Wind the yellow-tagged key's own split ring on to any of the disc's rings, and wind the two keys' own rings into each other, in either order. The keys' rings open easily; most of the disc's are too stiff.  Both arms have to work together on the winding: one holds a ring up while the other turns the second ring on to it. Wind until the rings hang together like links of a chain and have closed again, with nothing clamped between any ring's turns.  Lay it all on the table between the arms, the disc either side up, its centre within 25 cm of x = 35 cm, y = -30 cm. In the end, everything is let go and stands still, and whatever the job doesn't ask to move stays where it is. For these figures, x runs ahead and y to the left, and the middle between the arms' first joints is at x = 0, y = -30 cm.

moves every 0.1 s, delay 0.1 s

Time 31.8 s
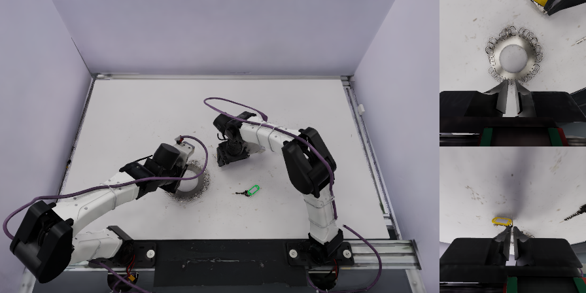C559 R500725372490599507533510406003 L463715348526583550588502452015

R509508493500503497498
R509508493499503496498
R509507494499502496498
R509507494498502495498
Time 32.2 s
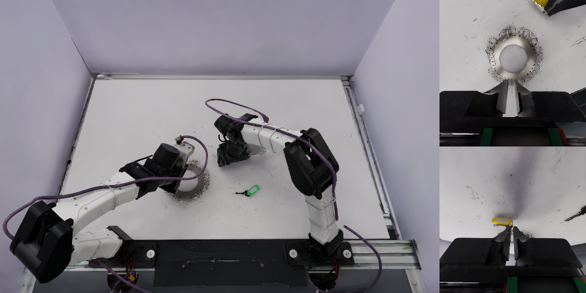C559 R500725372489599509532512406003 L463715348526583550588502452015

R509507494498502495498
R509507494498502495498
R509507495498502495498
R509507495498502495498
R510507495498502495498
R509507496499502496498
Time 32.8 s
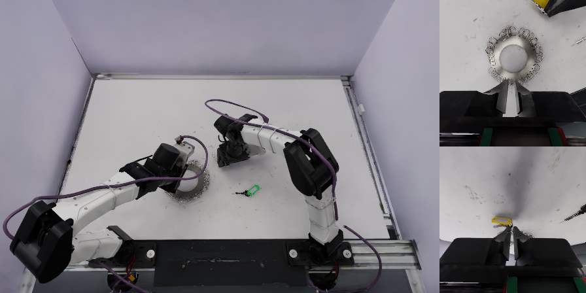C559 R500725372489599509531512406003 L463715348526583550588502452015

R509507496499501496498
R508506496499501495498
R507505496498500495498
R506504496498500495498
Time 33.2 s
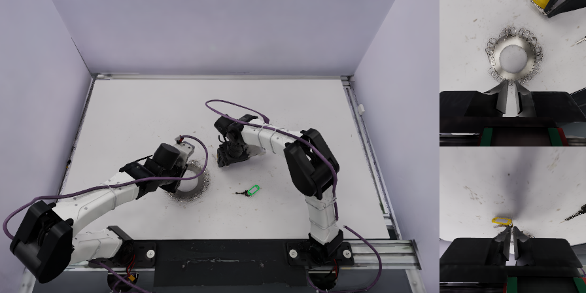C559 R500726372489599509530512405003 L463715348526583550588501452015

R505503497498500495498
R504502497498500495498
R503501497498500495498
R501502498498500496498
R498502499499500497498
R496503500
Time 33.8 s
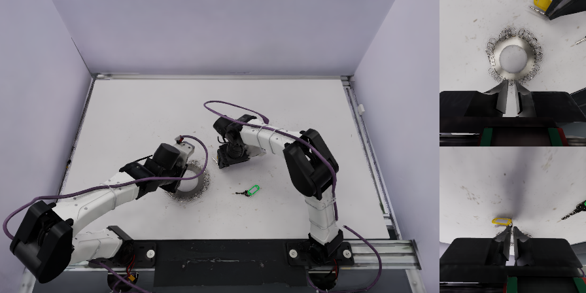C559 R500726370491599508531510405003 L463715348526583550588501452015

R495503500
R495504501
R496504502
R497504503
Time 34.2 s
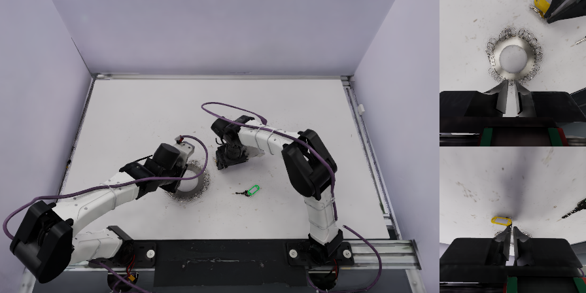C559 R500727368493600506532508406003 L463715348526583550588501452015

R495500506
R494500505
R493500505
R494500505
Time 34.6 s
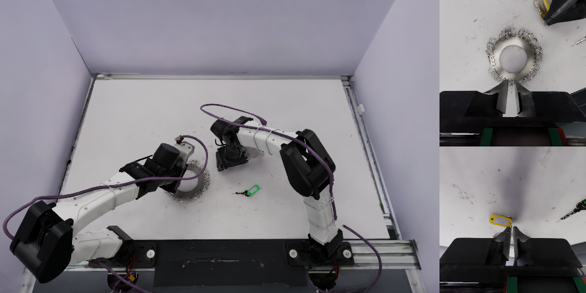C559 R500727368493600507531508405003 L463715348526583550588501452015

R494500505
R494500505
R494500505
R494500505
R495500505
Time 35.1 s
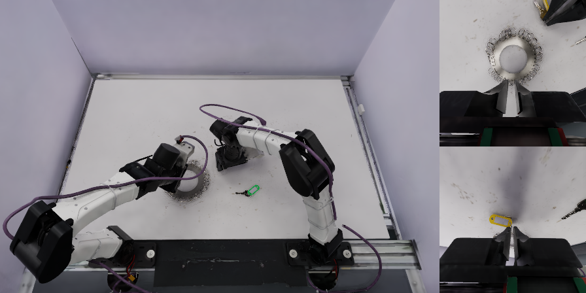C559 R499727369494600507531508405003 L463715348526583550588501452015

R497499504
R498497504
R499497504
R499497503
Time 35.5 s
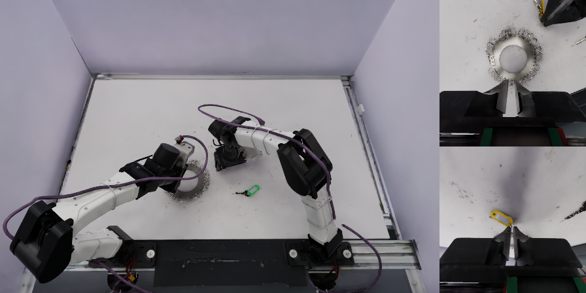C559 R498728369494600507531508405003 L463715348526583550588501452015

R500497503
R500497502
R500497502
R500497502
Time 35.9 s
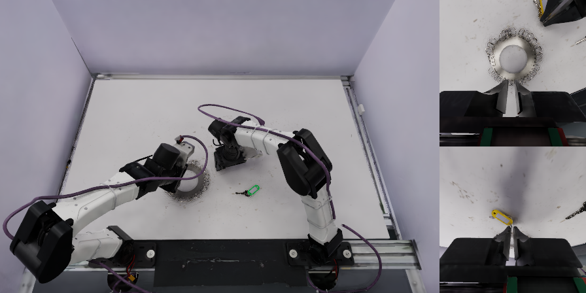C559 R498728369494600507531508405003 L463715348526583550588501452015

R500497502
R500497502
R500497502
R500498502
R500498501
R500498501
R500498501
R500498501
R499498501
R499498501
R499498501
R499498501
R499498500
R499498500
R499498500
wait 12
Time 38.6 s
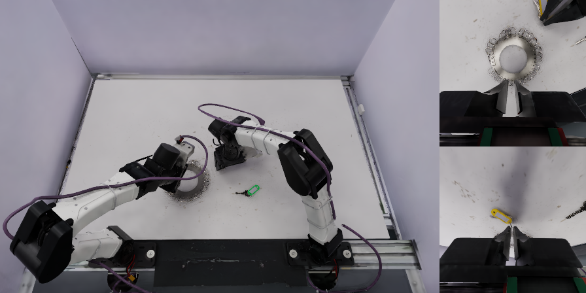C559 R498728369493600507531509405003 L463715348526583550588501452015

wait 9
R500500500500500500514
R500500500500500500507
R500501500500500500505
hold
hold
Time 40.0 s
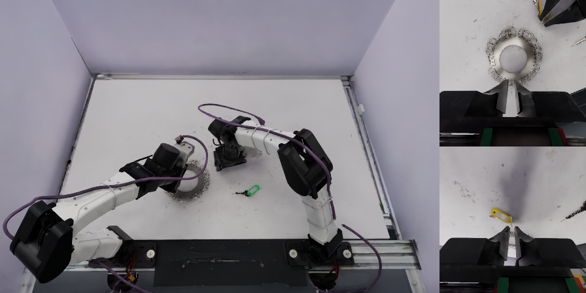C559 R498727369493600507531509405009 L463715348526583550588501452015

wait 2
R501501500500500500506
R501501500500500500506
R501501499500500500505
hold
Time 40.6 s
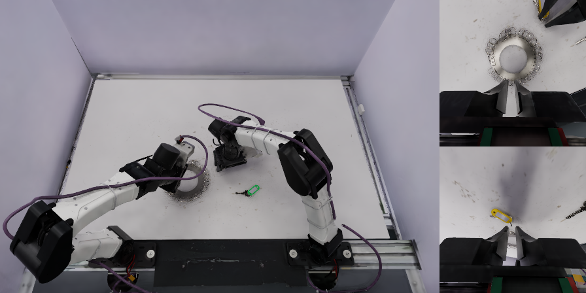C559 R498727369493600507531509405014 L463715348526583550588501452015

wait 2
R501499499
R501497499
R502496498
R502494499
R501490499
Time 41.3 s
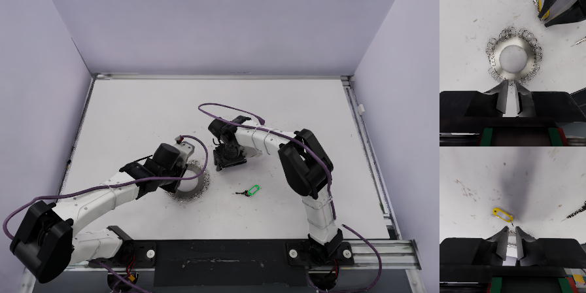C559 R498727370493599508531510405015 L463715348526583550588501452015

R501488499
R501485498
R500482500
R500485500
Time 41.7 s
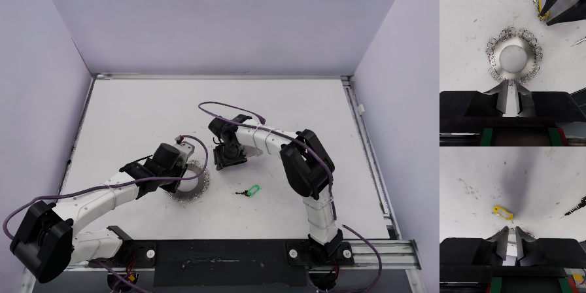C559 R498724370493599508531510405015 L463715348526583550588501452015

R500490500
R501495498
R501497498
R501497499
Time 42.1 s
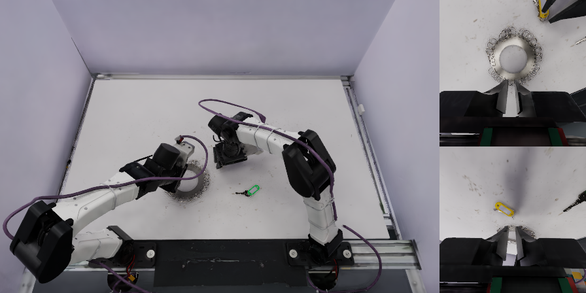C559 R498722370492599508531510405015 L463715348526583550588501452015

R501497500
R500497500
R499497500
hold
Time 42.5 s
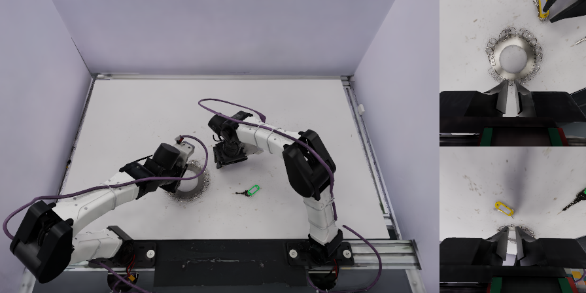C559 R498721370493599508531510405015 L463715348526583550588501452015

hold
hold
hold
hold
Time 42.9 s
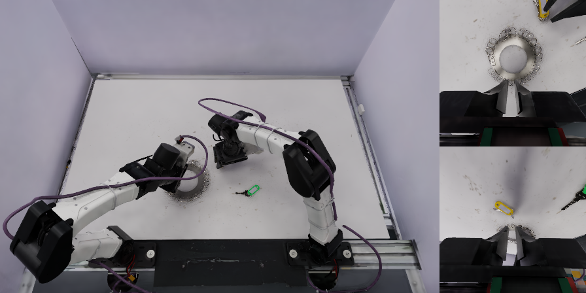C559 R498721369493599508531510405015 L463715348526583550588501452015

R506494497502496502500
R513488493504491505500
R519482489506486507500
R522478487507483508500
R518478489508481509500 L510499504499503506500
R516483488508480509500 L519499508499505512500
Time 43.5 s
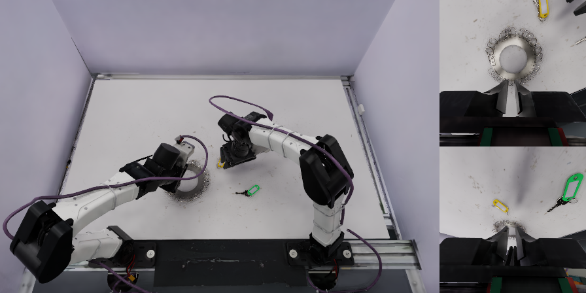C559 R505713366486598513541518410015 L463715349526583550588502452015

R522492484508478510500 L527499512498507518500
R528498481508477510500 L526502511497508521500
R532500480509475511500 L520504509497507524500
R530499481510474512500 L516504508497506526500
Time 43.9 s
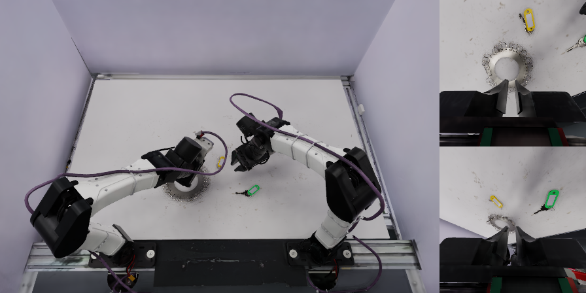C559 R514710361478596516552526418015 L474713353521585548583511445015

R528499481511472513500 L515504507497507527500
R528500480511472513500 L514505506497508528500
R529500479511471513500 L515509507496508529500
R529500479512471513500 L517513508496509531500
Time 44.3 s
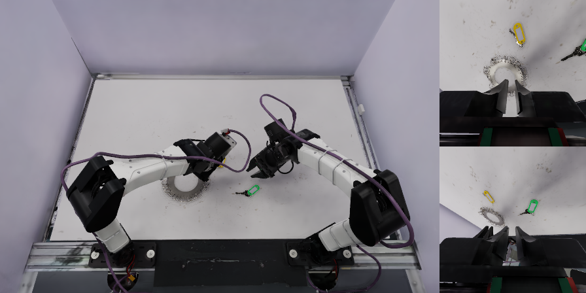C559 R526708355466592519563538432015 L485713358508588547574526438015

R528500477512470513500 L519517510496509532500
R528500476512470513500 L518518509496509532500
R528500474511469513500 L516517509496509533500
R528501472510470513500 L513513509497509532500
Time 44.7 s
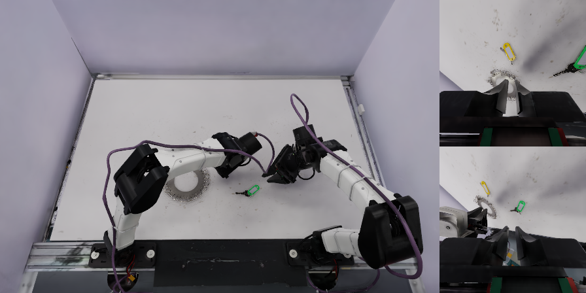C559 R538706350453585522570551451015 L499717363493589545562539432015

R517503474507474510500 L502509504497507527500
R513504474506476510500 L487508499497505522500
R510503475505477510500 L476506495497503517500
R511503477504480510500 L476505497498502513500
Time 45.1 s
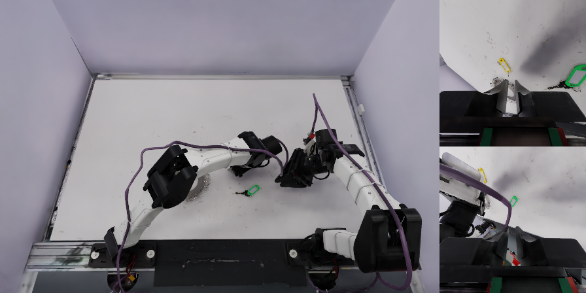C559 R547705346444581519575559469015 L506720367483587546550548428015

R511503480503483509500 L481507499498501511500
R502503483501486508500 L481510500498501510500
R497503487500489507500 L482513500498501510500
R494503492499492507500 L481515501498501510500
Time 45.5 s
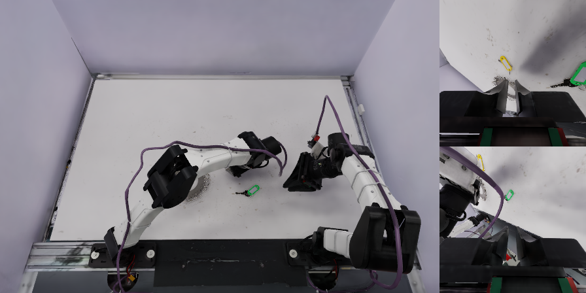C559 R552705341439578515576563481015 L505720367481587546548549427015

R493503495499495506500 L480518502498501509500
R493503496498496506500 L480520503498501509500
R493503497498497506500 L480521503498500509500
R495503498498498505500 L483518502498500509500
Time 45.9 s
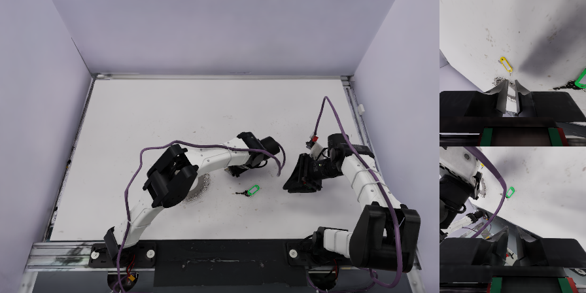C559 R551705341437576513575565484015 L504722368481587546547549427015

R496503498499499504500 L484516500498500508500
R498502498 L484515498498501509500
R499502499 L484513498498501509500
L483513498498500509500
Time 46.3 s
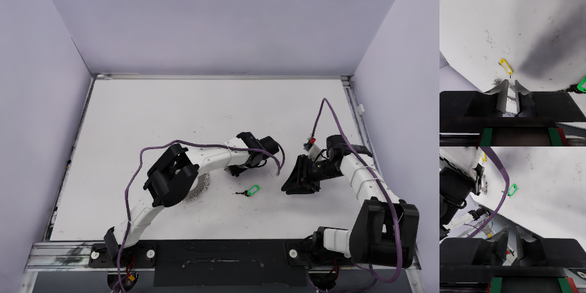C559 R550706340434574510572567484015 L504723368481587546547549427015

R501500502 L483512498498500509500
R501500502 L484511498498500508500
L488508498498500506500
L493503498499500504500
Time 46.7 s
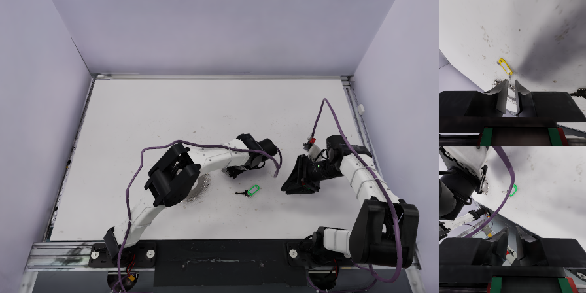C559 R550706340433574511572567484015 L501726368476586545545551426015

L497499498
L498498498
L499498498
L500499498
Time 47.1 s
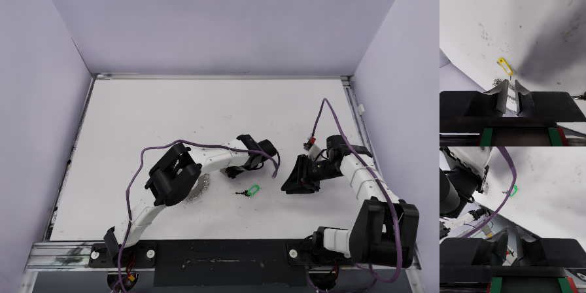C559 R550706340434574511572567485015 L500726369475586545544552426015

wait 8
L500499501
L500499502
L499499502
L500499502
L499500503
L499501503
L499501503
L498502503
L498503503
L497504504
L497505504
L498506504
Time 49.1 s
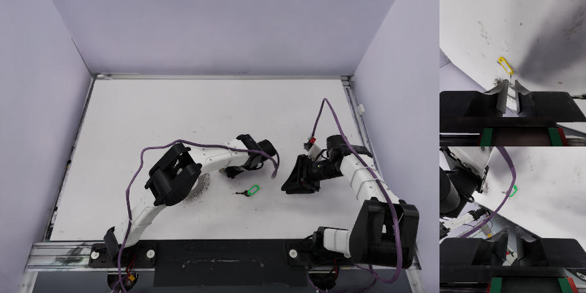C559 R550706340434574511572567485015 L499726368474586544543552426015

L499505504
L500504504
L501504504
L501504504
L501504504
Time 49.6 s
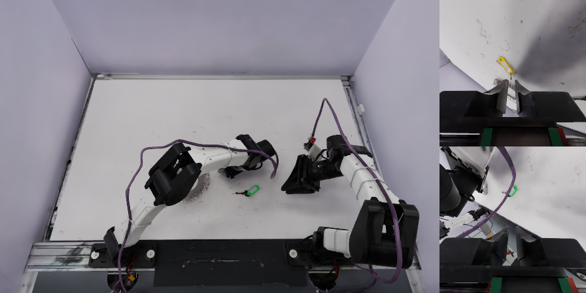C559 R550706340434574511572567485015 L499727369473586544543552426015

L500503504
L500503502
L500502501
hold
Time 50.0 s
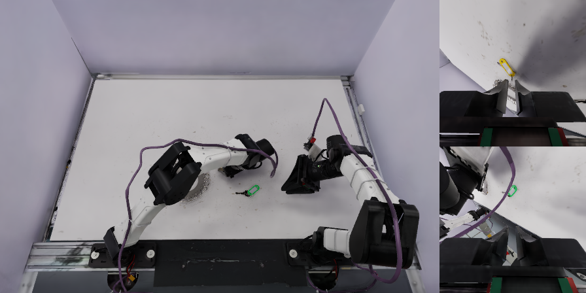C559 R550706340434574511572567485015 L499727370474586545543552426015

hold
hold
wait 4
L500501499500500500494
L500501499500500500494
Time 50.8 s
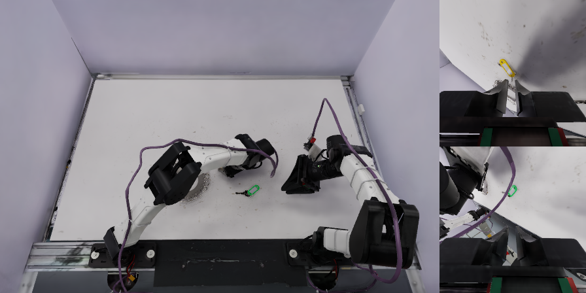C559 R550706340434574511572567485015 L499727370474586545543552426014

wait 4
L501500500
L501501501
hold
hold
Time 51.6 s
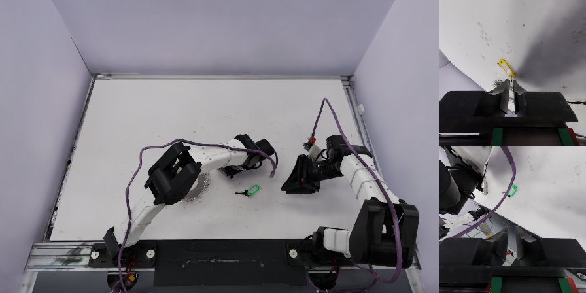C559 R550706340434574511572567485015 L499728370474586545543552426007

L500501500500500500493
L500501500500500500493
hold
hold
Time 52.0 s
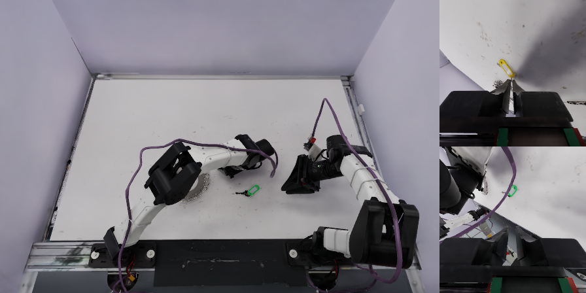C559 R550706340434574511572567485015 L499728370474586545543552426003

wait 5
L499494500
L499488501
L498482502
L498476503
L499470502497499495498
L500464501494498489498
L500460500491497484498
L501454498490497480498
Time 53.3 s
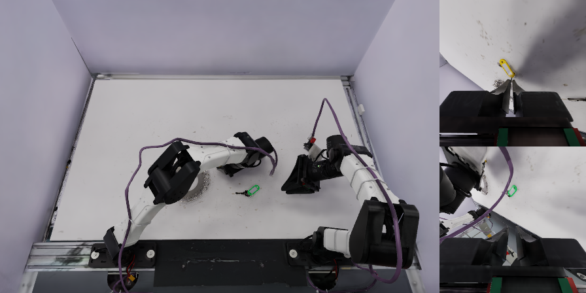C559 R550706340434574511572567485015 L497727370476589539547546424003

L504447497491497478498
L506446495491498477498
L507449493490498478498
L507452492489498478498
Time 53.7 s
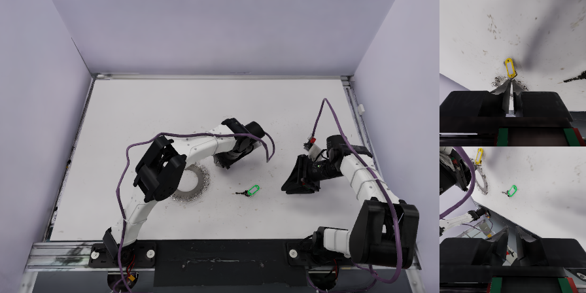C559 R550706340434574511572567485015 L497719369489595528557529423003

L507459492488498477498
L507463491488497475498
L508466490488497473498
L508469488487497472498
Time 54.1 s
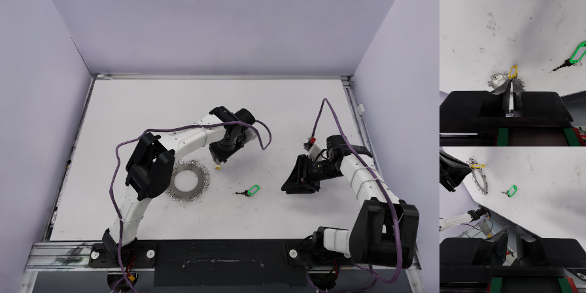C559 R550706340434574511572567485015 L497715369503598518564512424003

L510473488487497472498
L513475489488497471498
L515474490488497471498
L516473490488497470498
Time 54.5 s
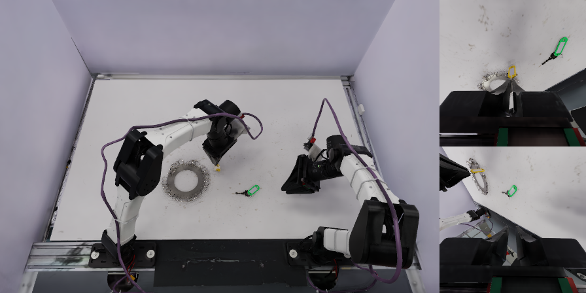C559 R550706340434574511572567485015 L496714366521598503568488428003

L517470492489497469498
L517469492489496469498
L517468492489496469498
L517466492489496469498
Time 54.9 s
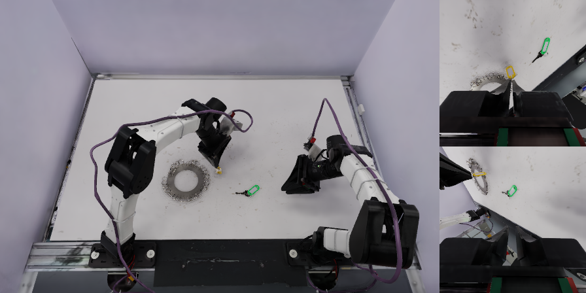C559 R550706340434574511572567485015 L496714364540591492568464436003

L517466492489496468498
L516465492489496468498
R489510502 L516464493490496468498
R478519503 L516463494490496468498
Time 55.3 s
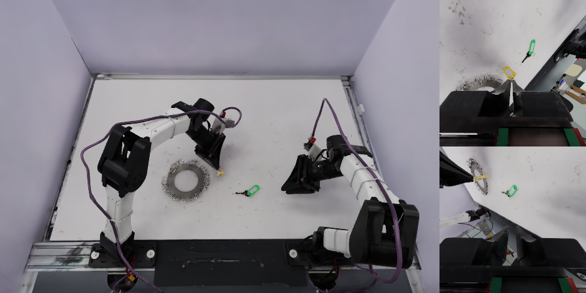C559 R550706340434574512572567484015 L497713362559579483563442448003

R468529505 L516462494490497467498
R464533507500500501500 L516461494490497467498
R475524512 L514461496494498473498
R478523515503503501500 L513461497495499474498
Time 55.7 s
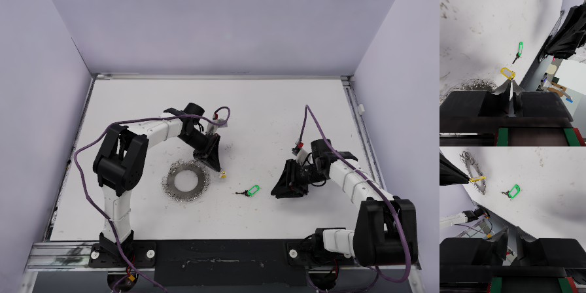C559 R542712339433574508573567485015 L498713360575563478553424461003

R479521515503503500500 L512459498497499475498
R478522510503502500500 L510461498497499476498
R483518508 L508463499498499480498
R487516509 L508462499497499477498
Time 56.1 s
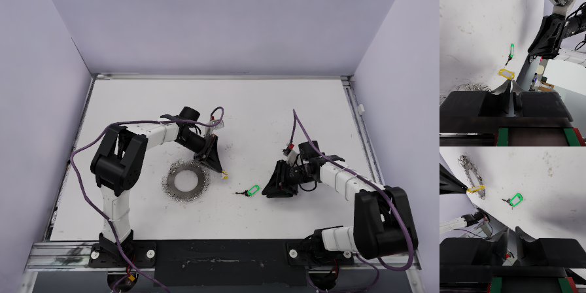C559 R536718341433574509572568484015 L500712359583550477543415469003

R488514509 L508461498495498474498
R491512506 L506463497496499477498
R491513503 L506462499496500477498
R492512503 L507459502498500476498
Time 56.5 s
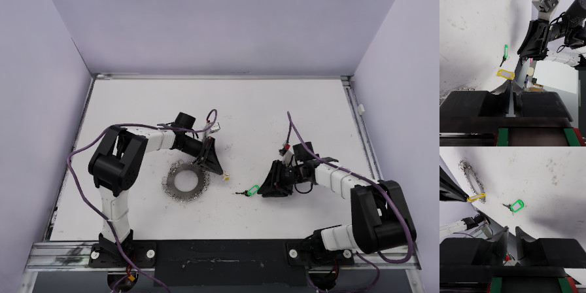C559 R533720343433573511572568483015 L501711357590538478534408480003

R492513502 L505461500498500476498
R492514501 L503462498497500476498
R492513501 L503460500498501476498
R491513501 L503461501499502476498
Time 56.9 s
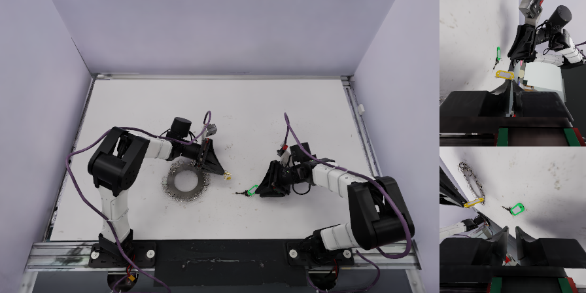C559 R531722344433573512571568483015 L502709356596520482519402491003

R493511501 L502466501501503481498
R495509501 L499474499502504486498
R497508501 L498477497503504490498
R498507499 L497478498505504493498
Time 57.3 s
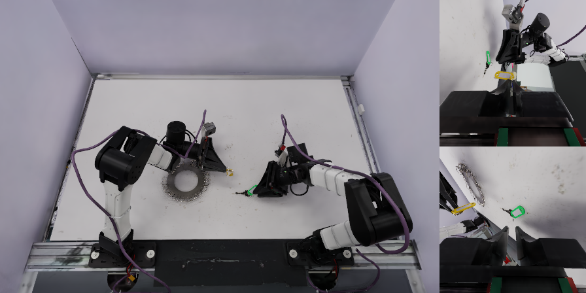C559 R530723344433573512571568483015 L503705357598507483507400495003

R498507498 L497483498505504495498
R498507498 L497488498504504497498
R498506498 L497491498504503498498
R499504500 L497493498503503498498
